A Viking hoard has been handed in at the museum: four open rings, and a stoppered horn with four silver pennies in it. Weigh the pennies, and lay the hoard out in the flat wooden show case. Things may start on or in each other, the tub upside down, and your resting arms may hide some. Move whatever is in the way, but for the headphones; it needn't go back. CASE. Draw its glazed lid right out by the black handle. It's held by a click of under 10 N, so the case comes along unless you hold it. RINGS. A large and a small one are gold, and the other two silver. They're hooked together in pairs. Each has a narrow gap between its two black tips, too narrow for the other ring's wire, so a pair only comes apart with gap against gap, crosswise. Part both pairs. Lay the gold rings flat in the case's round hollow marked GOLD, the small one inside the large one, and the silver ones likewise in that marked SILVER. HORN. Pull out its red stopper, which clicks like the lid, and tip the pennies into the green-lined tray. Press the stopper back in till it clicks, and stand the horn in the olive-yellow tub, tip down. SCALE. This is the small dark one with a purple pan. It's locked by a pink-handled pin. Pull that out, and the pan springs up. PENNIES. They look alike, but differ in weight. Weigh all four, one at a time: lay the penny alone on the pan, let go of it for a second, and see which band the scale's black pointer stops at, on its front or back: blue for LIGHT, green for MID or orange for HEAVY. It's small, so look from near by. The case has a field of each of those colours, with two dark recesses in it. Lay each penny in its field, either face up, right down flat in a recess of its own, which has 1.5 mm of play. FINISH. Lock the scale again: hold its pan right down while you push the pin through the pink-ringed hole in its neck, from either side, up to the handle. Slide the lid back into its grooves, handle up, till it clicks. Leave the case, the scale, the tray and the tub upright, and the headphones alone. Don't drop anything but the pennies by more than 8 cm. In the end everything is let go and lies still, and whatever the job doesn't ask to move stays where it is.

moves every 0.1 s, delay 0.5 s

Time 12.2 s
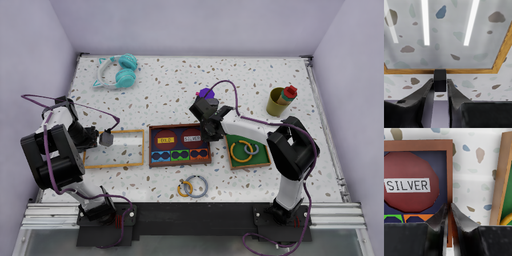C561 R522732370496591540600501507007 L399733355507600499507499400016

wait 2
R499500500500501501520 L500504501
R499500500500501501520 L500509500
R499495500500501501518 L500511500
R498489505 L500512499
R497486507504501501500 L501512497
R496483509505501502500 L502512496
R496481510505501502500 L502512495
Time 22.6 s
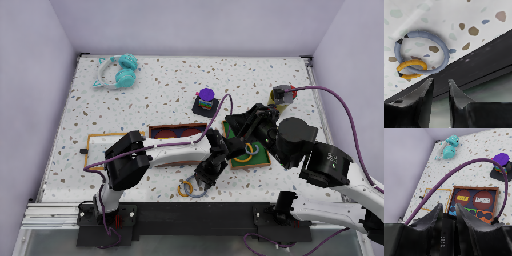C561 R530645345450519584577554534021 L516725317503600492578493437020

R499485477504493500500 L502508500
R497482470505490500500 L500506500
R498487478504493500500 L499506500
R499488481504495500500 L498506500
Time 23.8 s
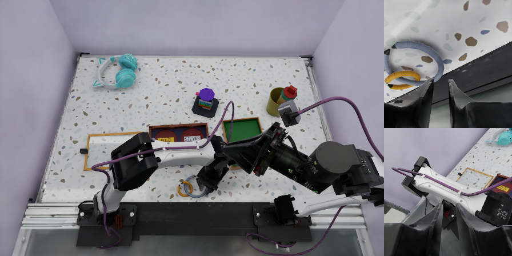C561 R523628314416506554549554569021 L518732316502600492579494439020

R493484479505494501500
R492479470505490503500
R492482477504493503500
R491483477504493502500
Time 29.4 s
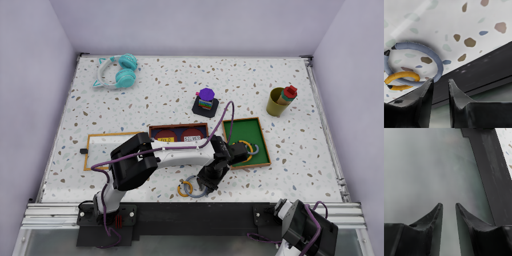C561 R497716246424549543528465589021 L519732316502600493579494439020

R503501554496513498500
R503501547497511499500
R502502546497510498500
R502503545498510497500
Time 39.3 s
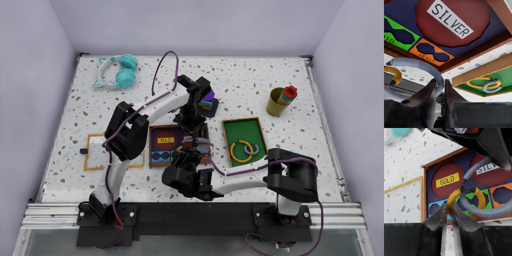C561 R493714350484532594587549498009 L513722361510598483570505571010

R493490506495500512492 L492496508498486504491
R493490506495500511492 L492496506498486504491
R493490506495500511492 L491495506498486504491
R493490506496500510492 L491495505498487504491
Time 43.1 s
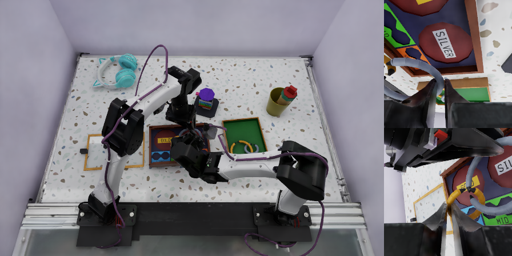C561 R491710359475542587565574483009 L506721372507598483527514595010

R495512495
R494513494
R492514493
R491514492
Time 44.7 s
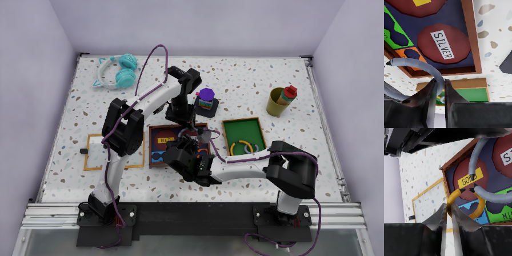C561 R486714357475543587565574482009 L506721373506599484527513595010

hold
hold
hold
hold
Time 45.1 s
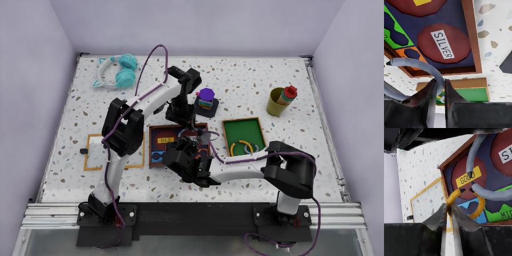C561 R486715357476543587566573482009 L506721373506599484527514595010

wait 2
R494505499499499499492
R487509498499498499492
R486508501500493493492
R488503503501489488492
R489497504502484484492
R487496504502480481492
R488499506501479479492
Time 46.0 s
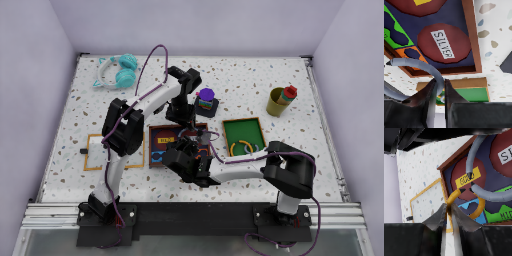C561 R486716357477543587566573482009 L506721373506599484527514595010

R490502507501478477492
R491504506500478476492
R491506505500477476492
R491505504500477476492
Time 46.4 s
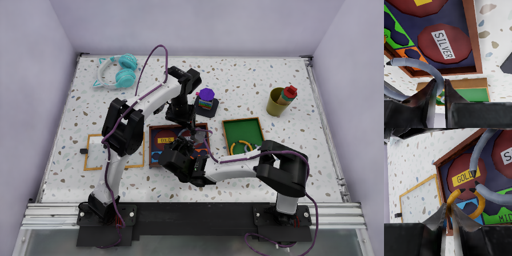C561 R483718357475544586575565489009 L506721373506599484527514595010

R492505504500476476492
R492505504500476476492 L504500503505507500491
R493505505500477476492 L508501505509513500491
R493505505500477476492 L510502509513519500491
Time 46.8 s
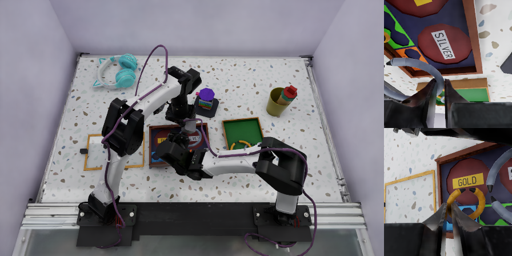C561 R480717360470548582587549503009 L506721373506598484527514595010

R494505505500477476492 L512503512517522500491
R495505504500477476492 L512503514518524500491
R495504504500477477492 L511503516520524500491
R496504504500477477492 L510500518521524500491
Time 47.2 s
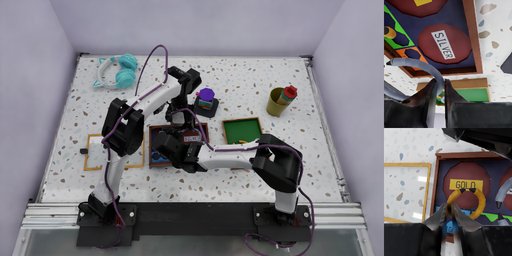C561 R478718362467554577594528521009 L506721373506599484528514595010

R496505504500477477492 L510499518521524500491
R497505503500477477492 L511498519520522499491
R498505503500477477492 L511499520519520499491
R498506503499480480492 L509507518515514499491
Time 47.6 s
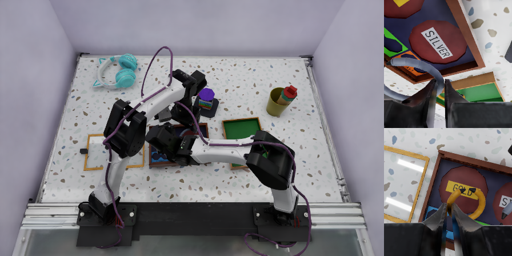C561 R476719364466560573593510536009 L509723373505599491543506590010

R498506504499483484492 L507512517512509499491
R499505504499487488492 L506514515510505499491
R499508503498491492492 L506508514509503499491
R498509503498494496492 L506503513508502499491
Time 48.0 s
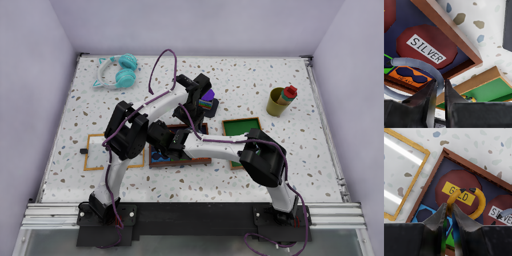C561 R474721365467567567583487555009 L512726374505600504563494578010

R497509503498496499492 L506499513507502499491
R496509503498497501492 L504499511506502500491
R495508503498497502492 L503499510506502500491
R495509503498497503492 L503499509506501500491
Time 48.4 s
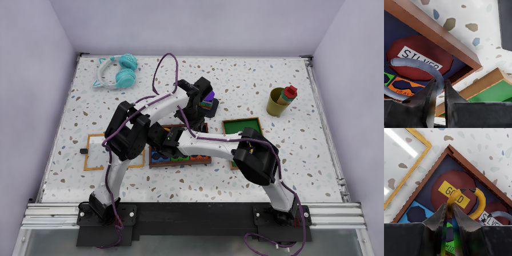C561 R474723366470571563571473565009 L512730376506599509569490572010

R495511503498497503492 L503499508505501500491
R495510503498498503492 L502499505503501501491
R497509502498498502492 L501499503
R498508501498498502492
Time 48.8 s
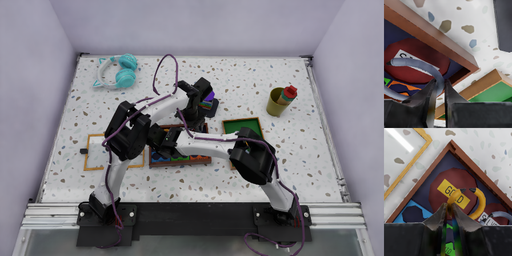C561 R474726366471573562568470567009 L513731377507599511569488571010

R498505501498498502492
R498504501498498502492 L501499501
R498504501498498502492 L501499501
R499504501498498502492
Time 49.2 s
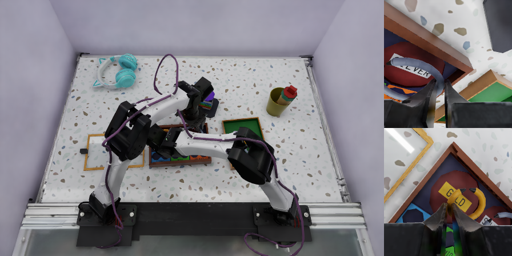C561 R473727367471573562568470567009 L514731379507599515570485570010

R499503501
hold
R498499500 L499502499
R498499499 L499503498
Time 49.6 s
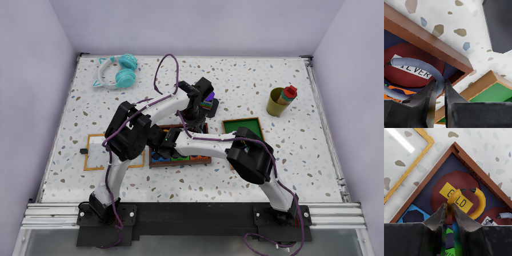C561 R473728367470573562568471567009 L513731379506599515570485570010

L499503498
L499503498
L499503498
L499502499
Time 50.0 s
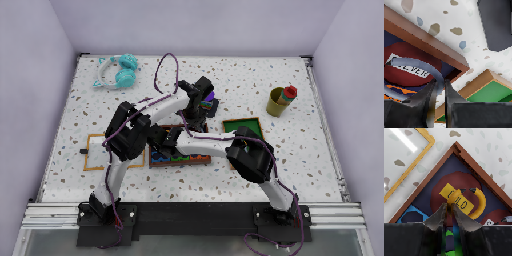C561 R473729367468573560568473569009 L514730379507598516570484569010

hold
hold
hold
R500503499500498499492 L500503501500501499491
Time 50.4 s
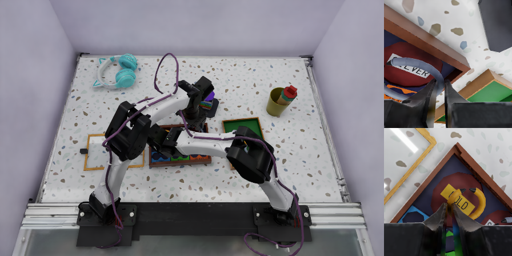C561 R473729367468573560567473569009 L514730379506599516570484569010

R501506499500497498492 L500506502500502499491
R501507499499496498492 L500507503500503499491
R501510499499496498492 L501509502500503498491
R500512499499497499492 L502510502501503498491
R500511500 L503508502501502498491
R500511500 L501510500
R500511501 L500513499
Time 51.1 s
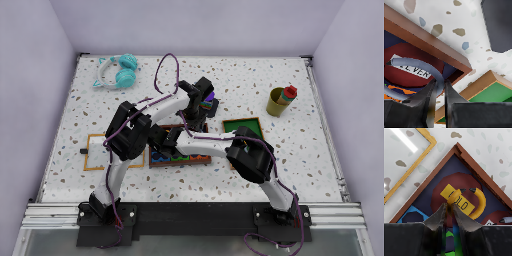C561 R473730367468573560567473569009 L513731379506599515571485569010

R500508501 L499512498
R500507501 L499511498
R501505501 L499509498
R501505501 L500508498
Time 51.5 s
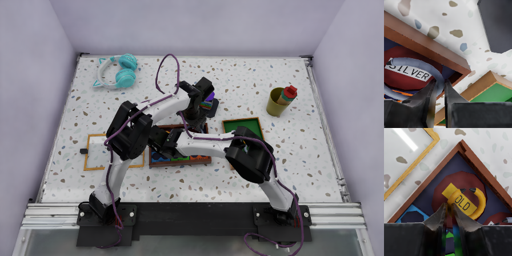C561 R473732366467574559565472571009 L514732380507599516572484567010

R501505501 L499508498
R501505500 L499508498
R501504500499499499514 L499507498499501499514
R502503501499499499510 L500504499500500499509
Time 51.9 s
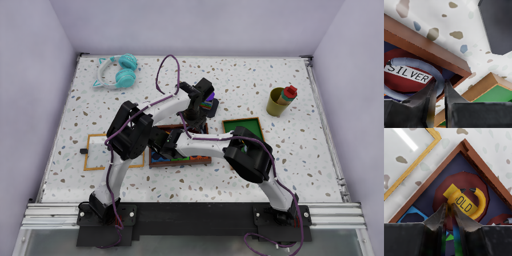C561 R473733366467574559564472571009 L514733380507598516572484567010

R501501501499500499509 L500501501500500499507
hold
hold
hold
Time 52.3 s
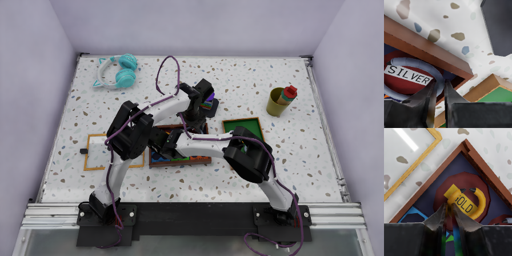C561 R472733366467574558564473572009 L514734379507599516573484567010

hold
hold
hold
hold
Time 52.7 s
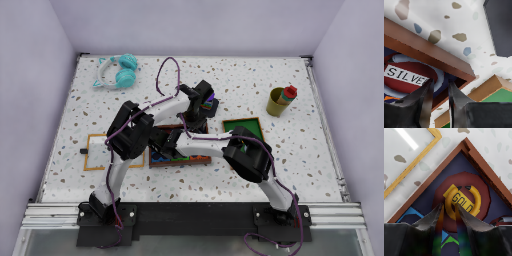C561 R473734367467575558564472572019 L514735379507599515573484567019

hold
R499498500
R498498500
R498499500
R498499500
hold
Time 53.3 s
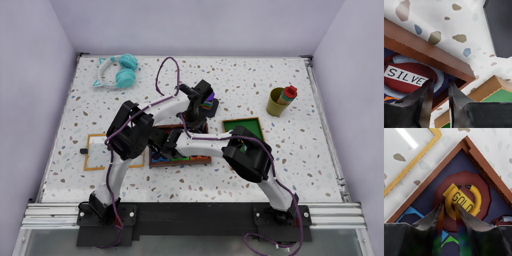C561 R473735367467575558563472572019 L514735379507599515573484567019

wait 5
L500491500
L500483499
L493470503
L486459507502501500500
L486463506
L475466509503503501500
L469471511504505501500
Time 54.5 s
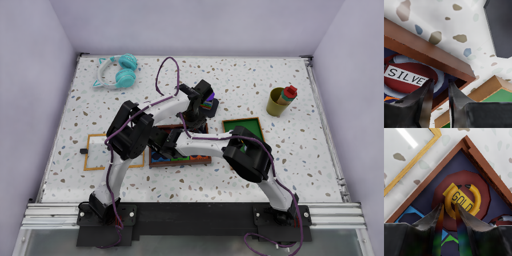C561 R473734367468575557563472572019 L514735379507599515573485567019

L461473514505506501500
L467478512505505501500
R501495500 L465481510504506502500
R501490500 L465484508504508503500
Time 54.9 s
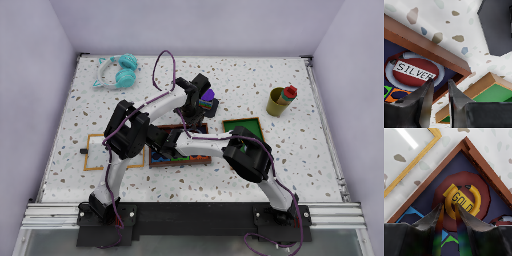C561 R473734367467575558564472572019 L510729381506599515573486567019

R501485500 L459486510504508503500
R501484500 L464487507503506503500
R505478499500501501500 L464484509504506503500
R510473498499502501500 L465483509505508503500
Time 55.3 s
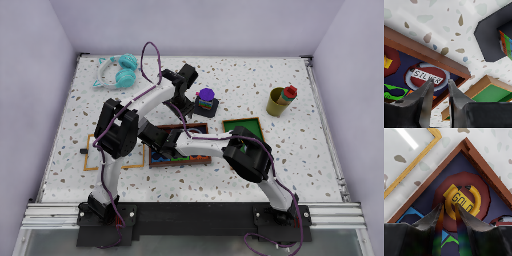C561 R473734367467575558564473572019 L501724386506598517574484565019

R513467498498504502500 L460483511505508503500
R513466498498504502500 L465484509504506503500
R520470499497507505500 L465484509504507503500
R529477500495510506500 L466485508504508503500
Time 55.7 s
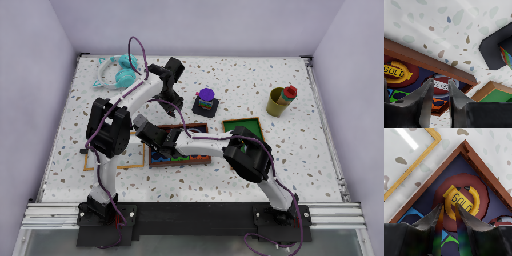C561 R472733367467575558564473572019 L489721391505598520578484561019

R538483499493513507500 L461482512505508503500
R535489498493511505500 L468481511505507501500
R535492496492512506500 L468478512506507501500
R537494494491513507500 L470476514507508501500
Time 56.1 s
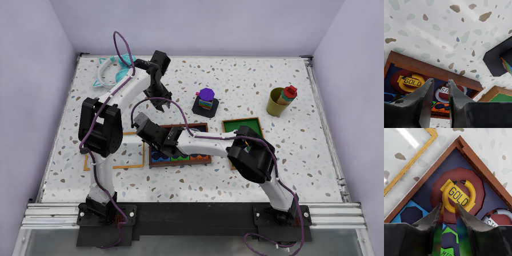C561 R474730366468576557565474571019 L479718395504597522580483557019

R542495493490514507500 L468473517508508501500
R546492495490517509500 L475473514509510501500
R548490495489518510500 L484476509510513500500
R541493493490515508500 L496480503509512500500
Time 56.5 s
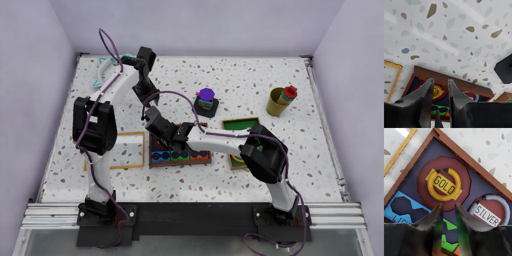C561 R482725367469576557574482564019 L466718398502597522584486553019

R540494493490515508500 L515484496511514498500
R539496491490515508500 L529490490512515497500
R541499489489514507500 L537494488511515496500
R541498491490514507500 L547494489513516495500
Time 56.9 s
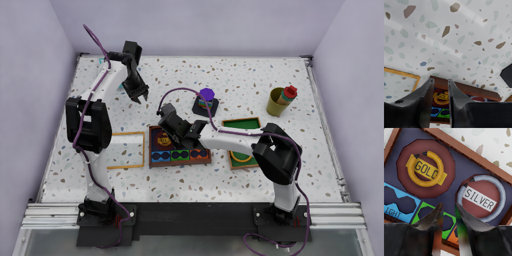C561 R493725366472579555584492554019 L456715402501597526587486548019

R539497491490514507500 L551494491514516494500
R540499489489514506500 L550495489514515494500
R533500489491510504500 L540492494513512495500
R533501488491510504500 L540492495513511494500
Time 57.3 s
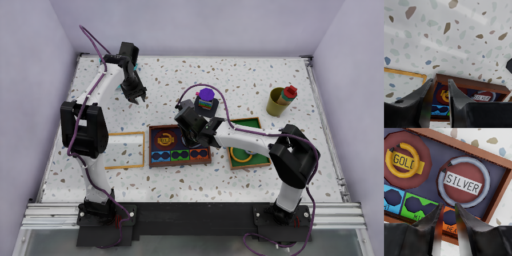C561 R504724366473581552591504540019 L457713399504596529591485537019

R534502487490511504500 L542493494513512494500
R540502487489513505500 L547495489514513494500
R533501488491510504500 L541493491512512494500
R533501487491510504500 L542492492513512494500
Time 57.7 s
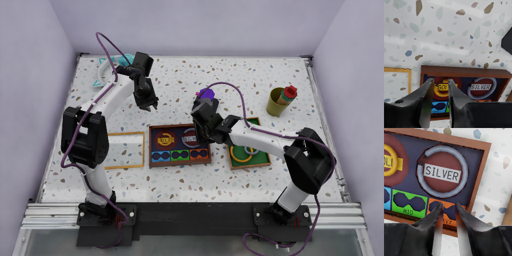C561 R514723366475583550596514526019 L469715392511593534596481522019

R533502486490510505500 L542491493513511494500
R539504485488512505500 L547493488514513493500
R533503486490509504500 L540492490512511494500
R530503484490509504500 L540492491513511494500
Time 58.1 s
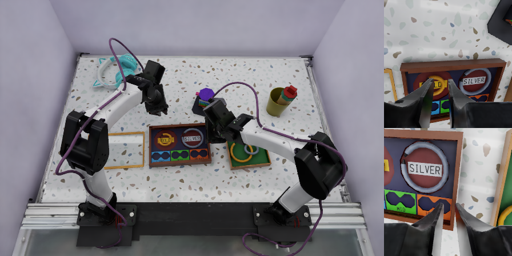C561 R523723366476585548597521513019 L480716388518591538597477510019

R530504483489509505500 L541491493513511493500
R537504483488511506500 L546492489514512493500
R531504484490509504500 L540492490512511494500
R529503482490509505500 L541490490513511494500
